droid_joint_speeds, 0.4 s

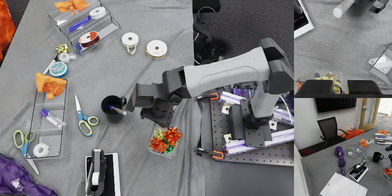R joints 8 106 84 -56 -2 23, 348 69 141, 20 5 -98, -24 -96 -10, 1. Camera 393 339 886, 3 -45 -89, -100 -7 1

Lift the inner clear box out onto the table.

[0.00, 0.07, -0.15, 0.21, 0.00, 0.01, 1.00]
